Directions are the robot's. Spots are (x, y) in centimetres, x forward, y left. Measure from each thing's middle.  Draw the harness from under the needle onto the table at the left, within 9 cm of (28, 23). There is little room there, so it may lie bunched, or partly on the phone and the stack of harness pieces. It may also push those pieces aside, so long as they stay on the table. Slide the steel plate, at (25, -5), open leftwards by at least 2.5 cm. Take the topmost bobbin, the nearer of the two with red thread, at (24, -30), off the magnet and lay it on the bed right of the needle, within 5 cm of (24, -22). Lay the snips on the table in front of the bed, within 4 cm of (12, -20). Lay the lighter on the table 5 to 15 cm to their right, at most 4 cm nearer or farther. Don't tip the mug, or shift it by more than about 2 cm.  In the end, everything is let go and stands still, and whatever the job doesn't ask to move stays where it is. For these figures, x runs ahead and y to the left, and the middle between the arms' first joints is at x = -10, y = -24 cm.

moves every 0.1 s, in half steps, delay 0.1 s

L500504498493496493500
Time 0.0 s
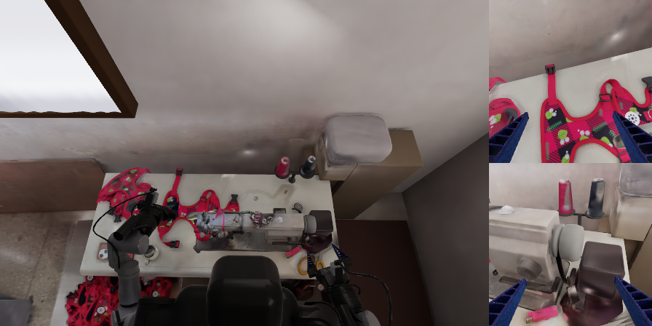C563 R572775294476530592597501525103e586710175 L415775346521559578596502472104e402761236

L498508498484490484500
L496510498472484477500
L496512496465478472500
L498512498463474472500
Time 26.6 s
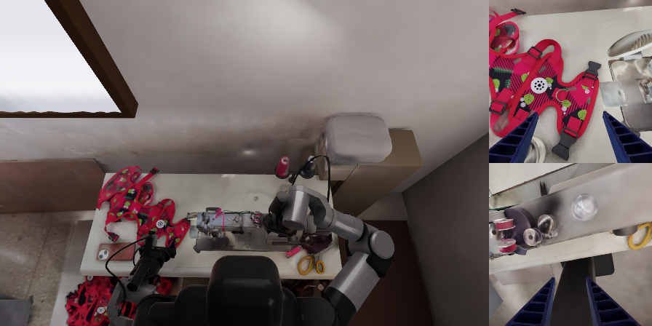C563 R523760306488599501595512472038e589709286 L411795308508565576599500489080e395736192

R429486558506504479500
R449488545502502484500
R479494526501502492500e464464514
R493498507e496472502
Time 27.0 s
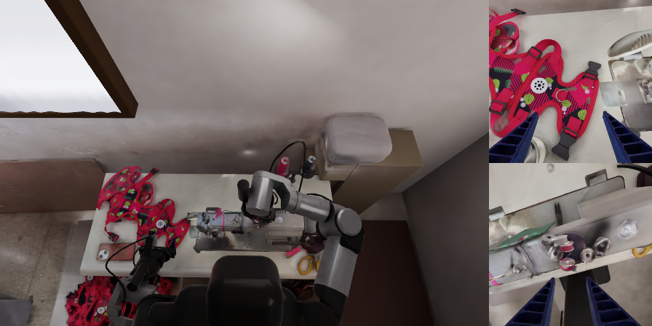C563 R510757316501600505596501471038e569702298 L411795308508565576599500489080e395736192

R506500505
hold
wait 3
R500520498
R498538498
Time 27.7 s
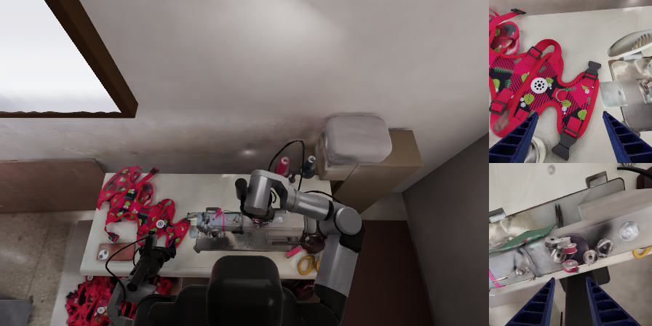C563 R510757317501600505595500470038e568699298 L411795308508565576599500489080e395736192

R501538494
R501530494e508480497
R500520496e508468497
R506512503
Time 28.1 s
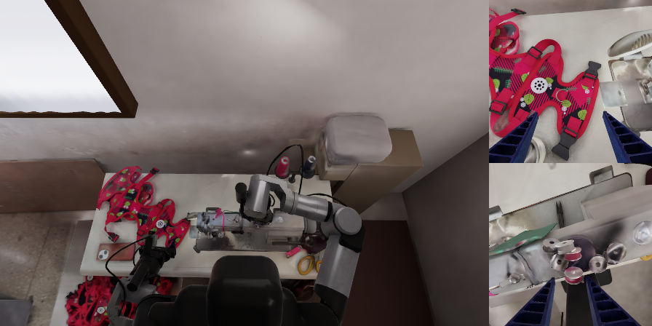C563 R509764317501600505596501470038e569700298 L411795308508565576599500489080e395736192

R502508500500500500462
R502504500500500500462
R502502500500500500477
R502500500500500500481
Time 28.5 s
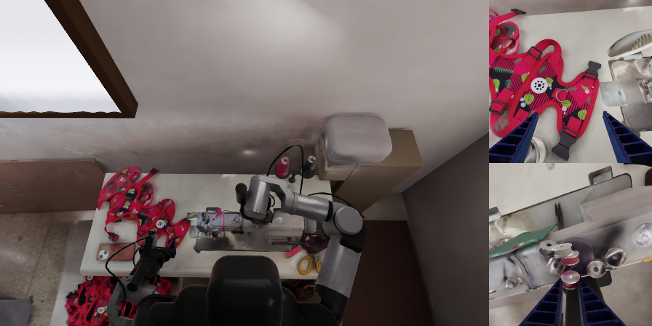C563 R509765317501600505596500470019e570698298 L411795308508565576599500489080e395736192

R502500500500500500481
R502500500500500498481
R502486496
R501472494
R498464496e502456496
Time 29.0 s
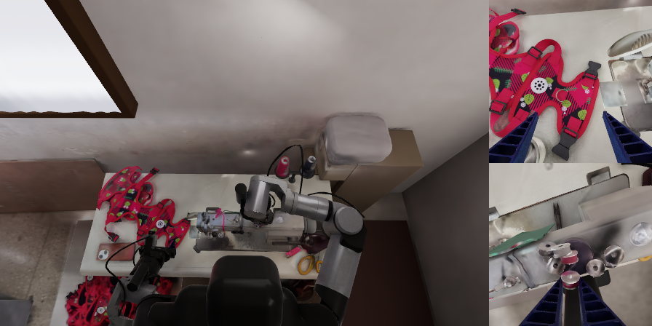C563 R510763316502600505596499471019e570697298 L411795308508565576599500489080e395736192

R498462498e505448494
R502478502
R500494502
hold
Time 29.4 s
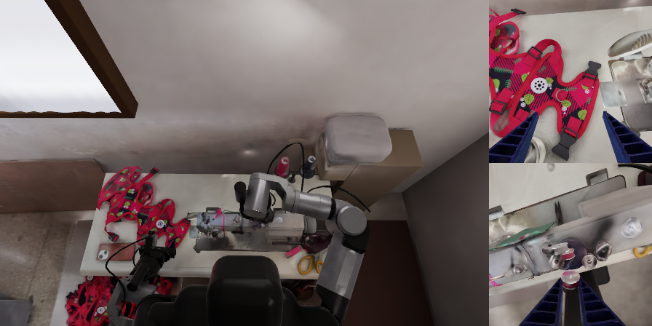C563 R510758316502600505596500471019e570691297 L411795308508565576599500489080e395736192

hold
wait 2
R492500485503490506490
R483500470505480511490
R473510453510464515490
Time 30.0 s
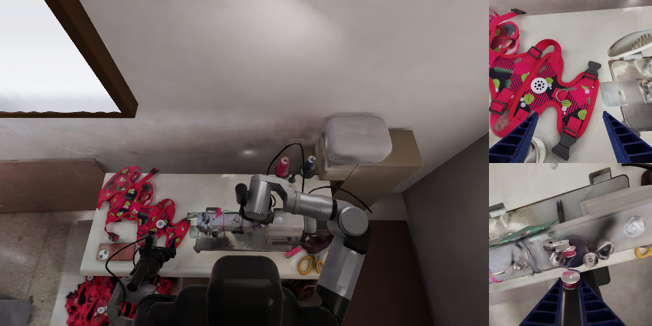C563 R509758314499600506597502475019e571691296 L411795308508565576599500489080e395736192

R462520441516454520490
R462540441518450522490
R463552452520448522490
R468566464522450521490
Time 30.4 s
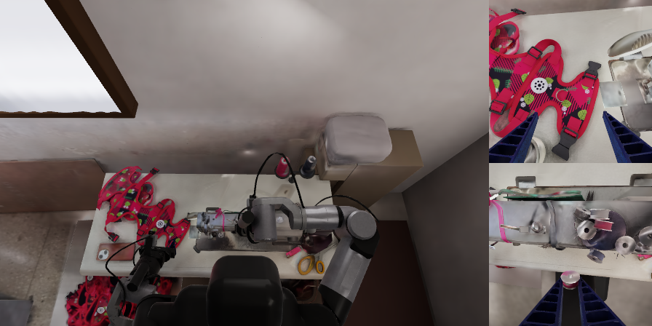C563 R501764304481597515598518508019e578696294 L411795308508565576599500489080e395736192

R471576471524452519490
R476584477526456517490
R478586481528456515490
R478586483533458514490
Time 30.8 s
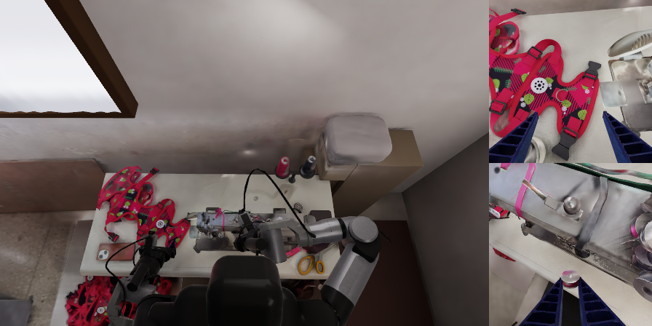C563 R494779301461588525585525546019e585708290 L411795308508565576599500489080e395736192

R480586484537462514490
R482584484539466512490
R485582488541468509490
R488582497543472507490e520592426
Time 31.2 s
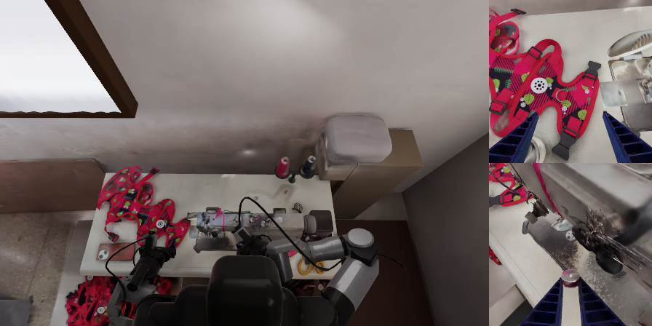C563 R489795301444574538566513574019e590724280 L411795308508565576599500489080e395736192

R493584505545476507490e518590413
R500580516544482505490
R505580525540484502490
R503566527528490501490
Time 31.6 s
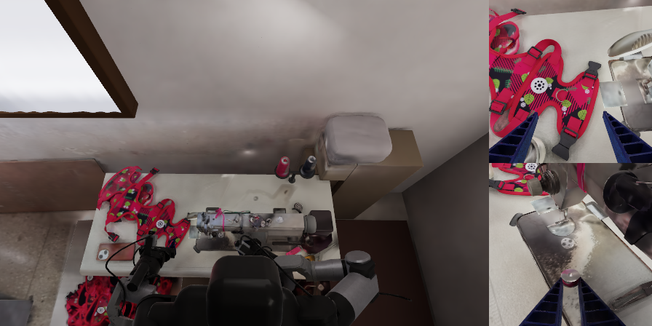C563 R487810304432555549551487585019e593740266 L411795308508565576599500489080e395736192

R503554528518496500490
R494534521510498501490
R492530515
R489516511
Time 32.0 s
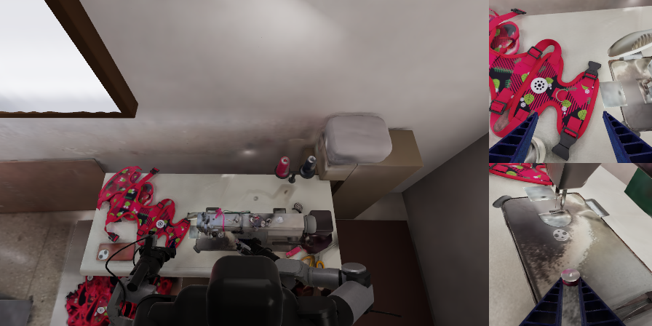C563 R487820309430549552548477585019e590748258 L411795308508565576599500489080e395736192

R491512509
R495504506500500502515e493510491
R496500502500500502515e497506490
R498498502500502500512
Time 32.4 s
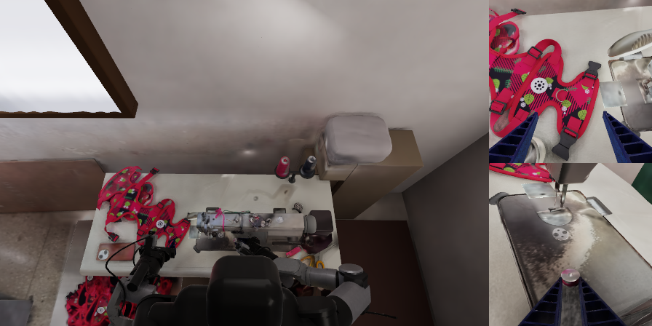C563 R486822310430549552548478585025e588750258 L411795308508565576599500489080e395736192

R496498502
hold
hold
hold
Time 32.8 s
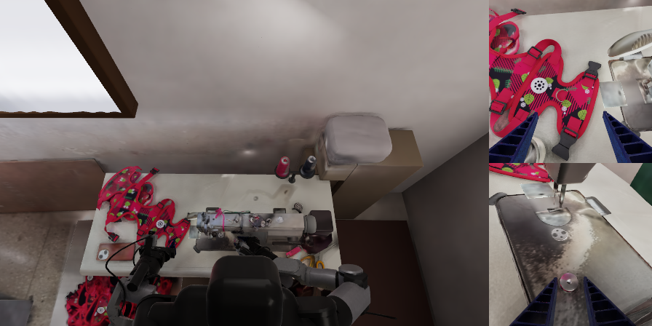C563 R486822310430549553548477585032e588750257 L411795308508565576599500489080e395736192

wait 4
R504484498
R508470497502498500500
R516474504516498484491
R521490510528498469491
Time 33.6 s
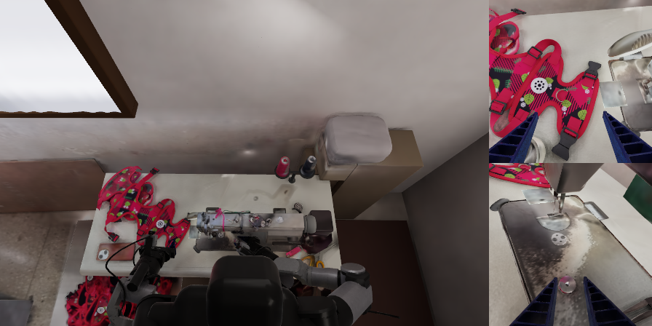C563 R487819310432549554547474584030e589749258 L411795308508565576599500489080e395736192

R517494510532496465485
R517496514534498466490
R520500516530498463489
R524504519527500461493
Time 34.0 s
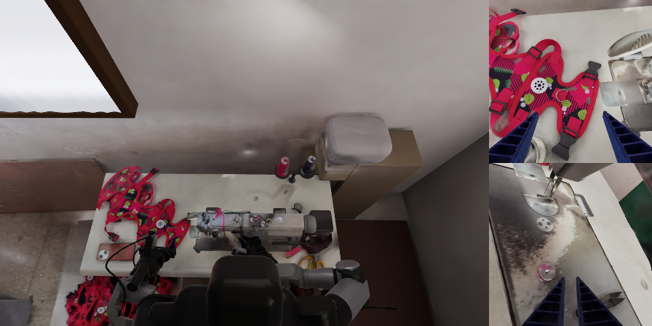C563 R492818313444551565535444575013e587750261 L411795308508565576599500489080e395736192

R528504523527500461494e476518499
R528506523525500459500e474520495
R533508526518506462495
R529506527516508468500
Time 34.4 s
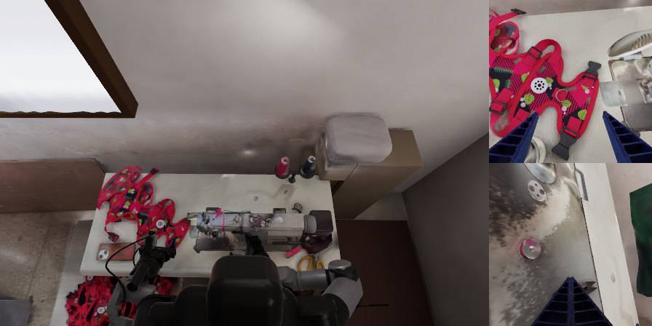C563 R498819318460553575515423562001e581753262 L411795308508565576599500489080e395736192

R529506529511510471500
R527504529509512473500
R514500518506506487500
R505500509
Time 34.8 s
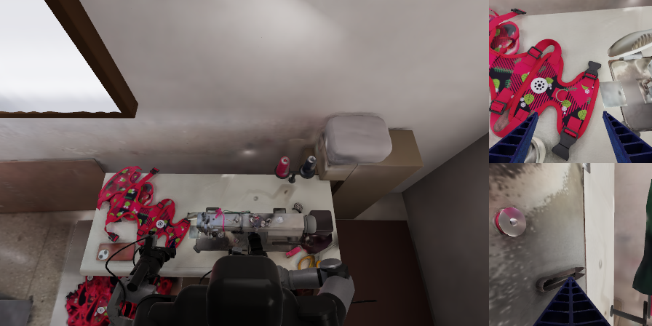C563 R503820323476553581503417555000e576756263 L411795308508565576599500489080e395736192

R504500504
R504500502
R504500502
R504500502
R504500502
hold
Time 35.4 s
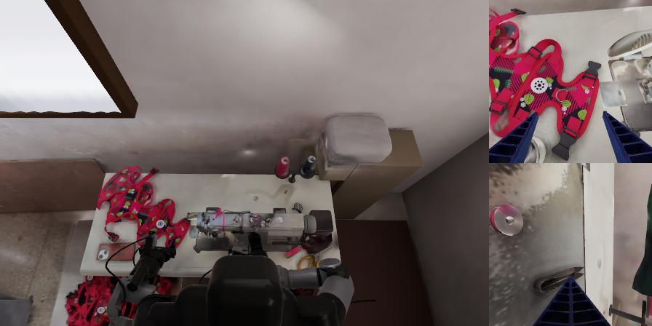C563 R503820324476553581502417555000e575756263 L411795308508565576599500489080e395736192

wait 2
R502506500
R506512501
R504514498
R502512498
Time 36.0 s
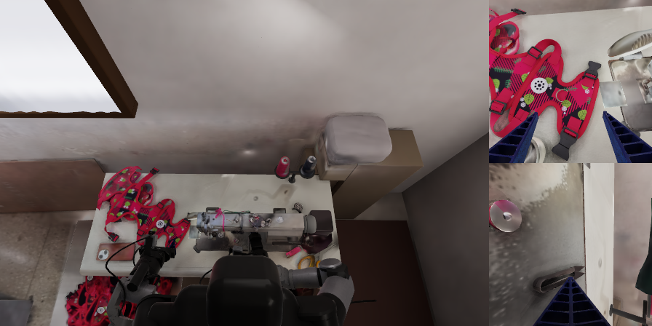C563 R504821324476552582503416555000e576756263 L411795308508565576599500489080e395736192

R498508482496490500500
R496506465492480499500
R499506454490474499500
R497506451490472501500
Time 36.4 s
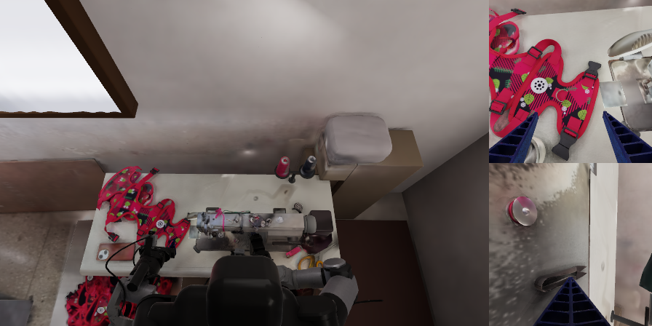C563 R504821321469554578498417556000e580753263 L411795308508565576599500489080e395736192

R498506449490474503500
R500506450492476503500
R498506447491476505500
R498506447491478505500
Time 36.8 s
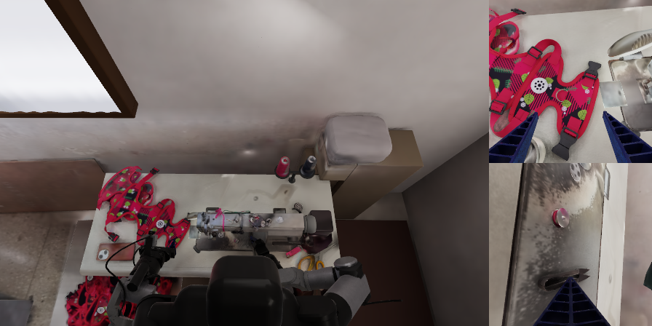C563 R503821312454557568489420559000e588747263 L411795308508565576599500489080e395736192

R500506448489480505500e532478483
R498506447487480505500e532478482
R500506450487482505500
R499506452487482505500
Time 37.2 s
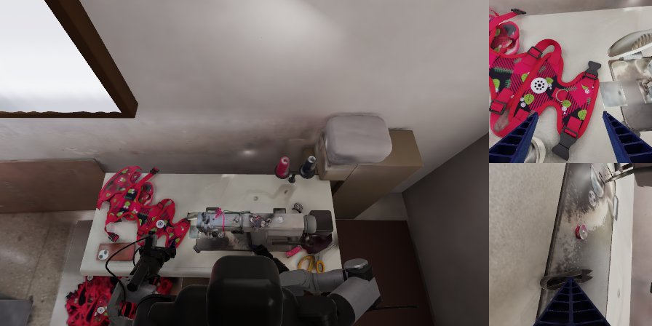C563 R502821303442559557483423562000e595742261 L411795308508565576599500489080e395736192

R502488468492490503500
R502470486
R496474496
R496490498
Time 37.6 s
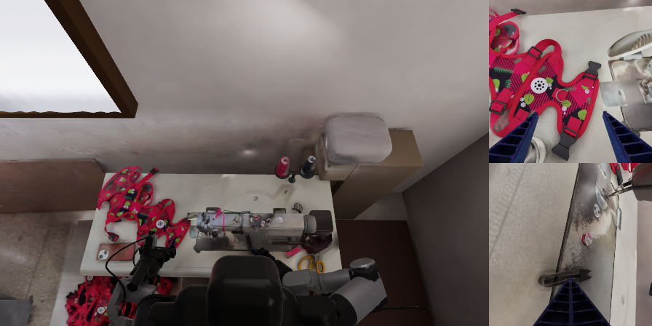C563 R503818298438560551481426564000e598738261 L411795308508565576599500489080e395736192

hold
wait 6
R500480500495506506514
R500458500491512511507
R500454502482522520512
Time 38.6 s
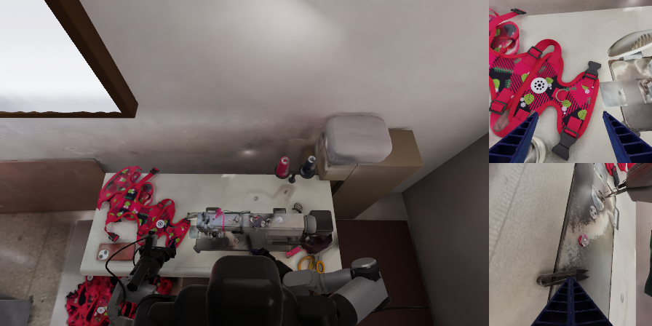C563 R503815298438560551484427567005e599737261 L411795308508565576599500489080e395736192

R500462504475532527507
R500484504471538529517
R500500502470538531513
R498510502470538531519e499528460
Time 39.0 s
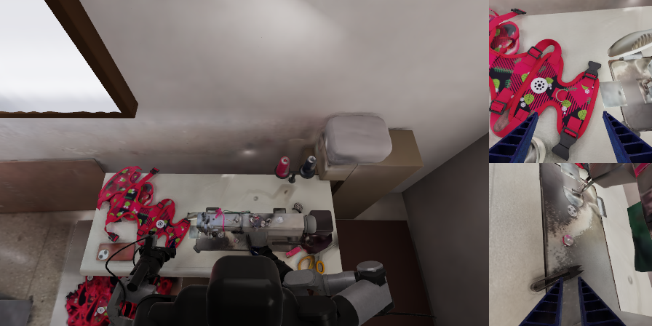C563 R503810298439558554515442580022e601736257 L411795308508565576599500489080e395736192

R500514502471540529513
R500514504470540531507
R500516504470540531500
R500520504470538531500
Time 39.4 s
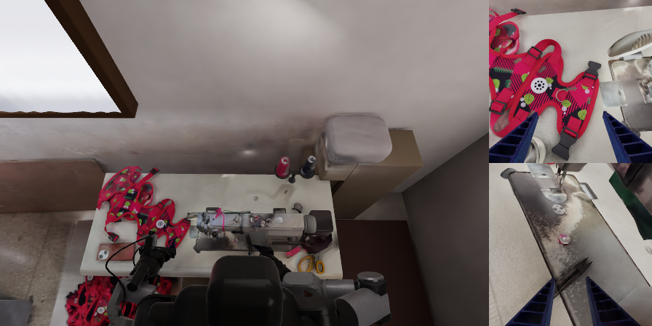C563 R503812299443558558549467581037e600741250 L411795308508565576599500489080e395736192

R498520504472538533500
R501520508474538531500e487528454
R499518512475536529500
R498514514479528524500
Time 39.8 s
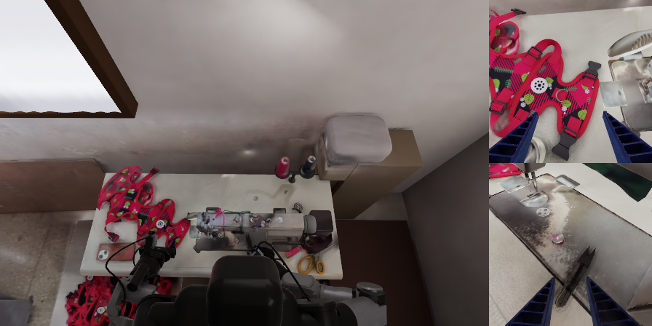C563 R503816299446557562574497567037e598746243 L411795308508565576599500489080e395736192

R498508516486520517500
R499506510493510507500
R497502506
hold
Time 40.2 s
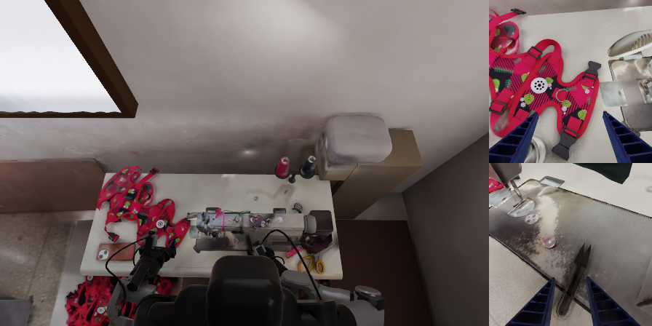C563 R503818301448557563581510558037e597748240 L411795308508565576599500489080e395736192

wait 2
R500510502
R500522502
R500524502
R500518502
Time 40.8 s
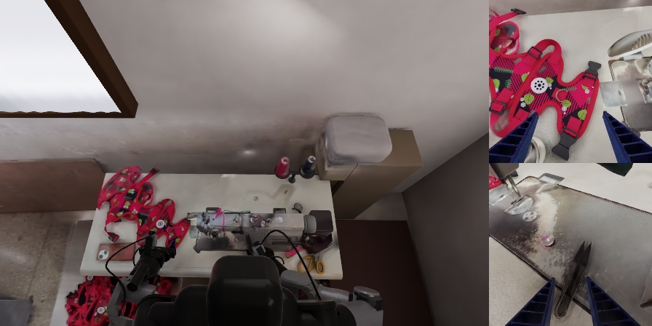C563 R503821302448557563581510558037e596749240 L411795308508565576599500489080e395736192

R500510502502500500488
R500504500500500500488
R500502500500502502488
R500502500500500500494
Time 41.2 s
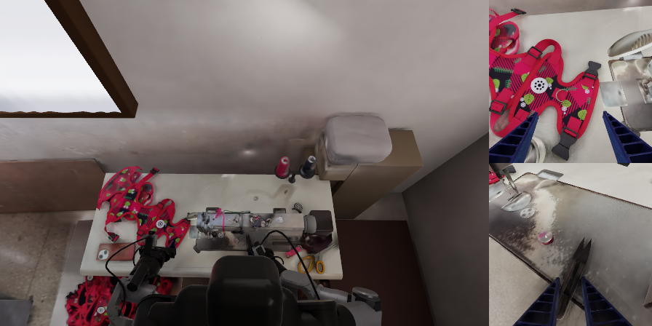C563 R503823302448557563581510558026e595750239 L411795308508565576599500489080e395736192

R500502498500500500475
R500500500500500500477
R500502498500500500488
R500500498500500500488
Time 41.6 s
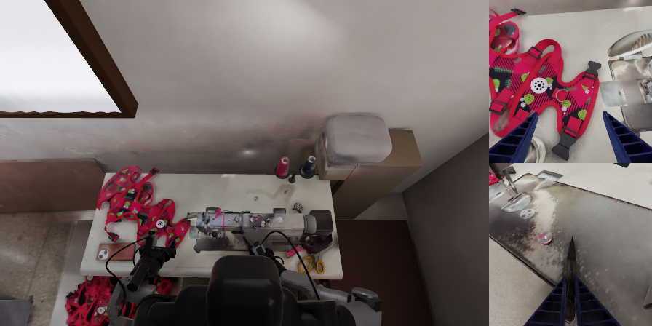C563 R503823302448557563581510558012e595750239 L411795308508565576599500489080e395736192

R500502500500500500488
R501478494
R501454488
R497462492
R496486498
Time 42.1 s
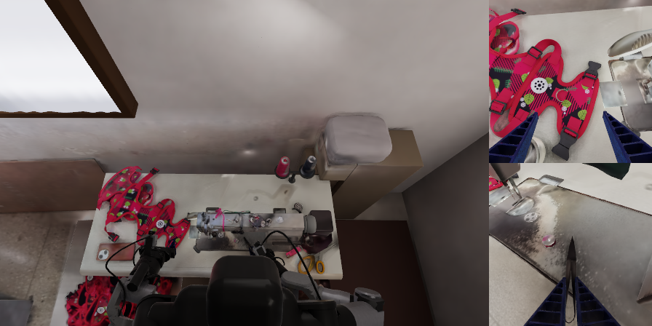C563 R503818301448557563581511557012e597749239 L411795308508565576599500489080e395736192

hold
hold
R491488487500490498490
R481476476502480496490
R458482463504464496490
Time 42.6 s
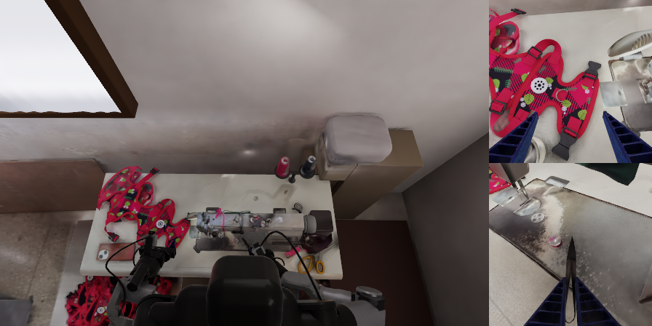C563 R502816299445557561578510561012e598747241 L411795308508565576599500489080e395736192

R443498453502452496490
R443508453502452496490
R446512460504454498490
R457518469504466500490
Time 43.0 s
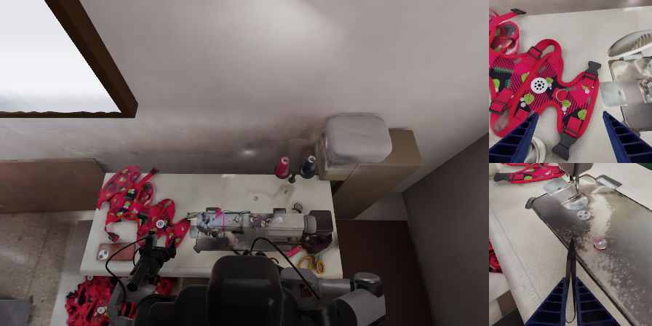C563 R491816290430558542555507583012e598744251 L411795308508565576599500489080e395736192

R470520479504476500490
R485524486500488500490
R494524497
R498520500
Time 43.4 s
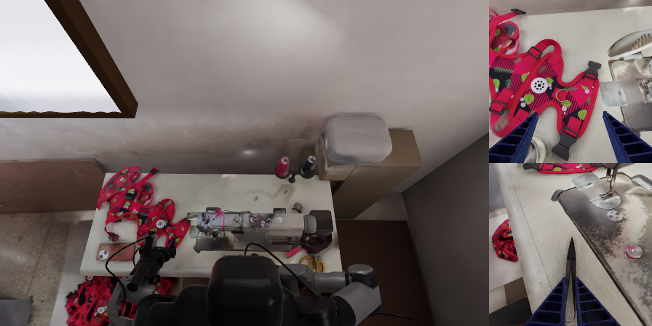C563 R486820286425557532543506590012e595744257 L411795308508565576599500489080e395736192

R498516500
R498506502502500500521
R498500502502500500521
R498500502500500500516
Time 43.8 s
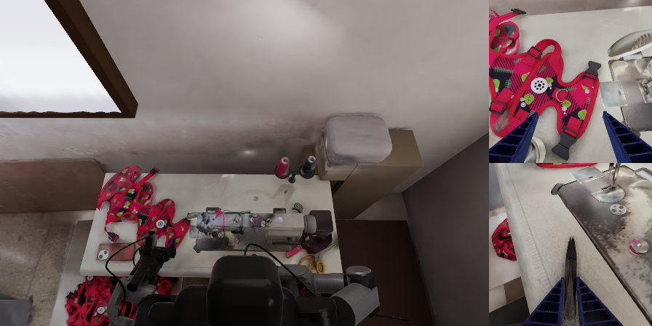C563 R486823285425557532543506590023e594746256 L411795308508565576599500489080e395736192

hold
hold
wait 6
R512478499500500500508
R523458497500502500508
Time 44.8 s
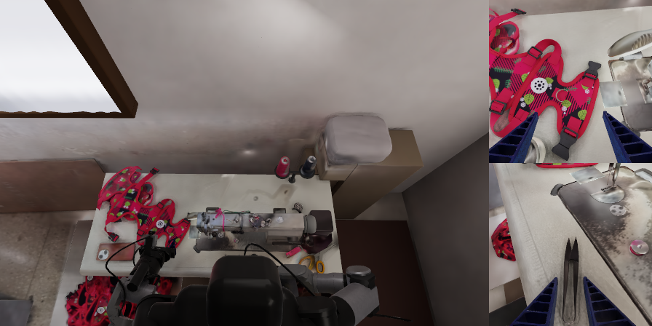C563 R486822286425557532543506590033e595745255 L411795308508565576599500489080e395736192

R564464499500514498524
R598478505500526496521
R622492510499534494529
R620492509498534496519
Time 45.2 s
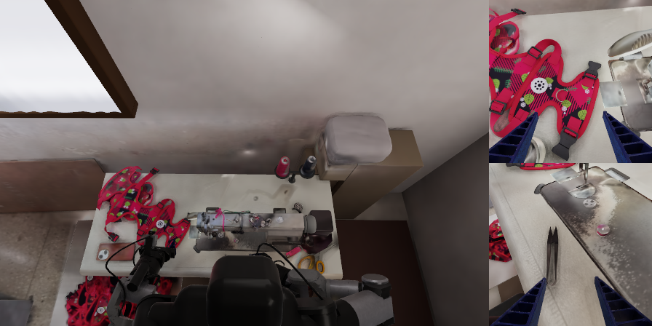C563 R501816287431559542554504584062e604738246 L411795308508565576599500489080e395736192

R624494508500534496521
R626494508502534496512e524454394
R626494508502534496506e514454395
R628492510502536498500
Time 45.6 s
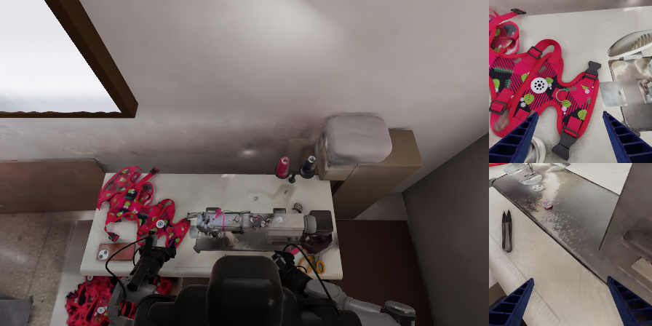C563 R526815289445560558573502568086e610729227 L411795308508565576599500489080e395736192

R623494514502532498500
R621498518504530498500
R584508520504522500500e475504433
R553520516502514500500
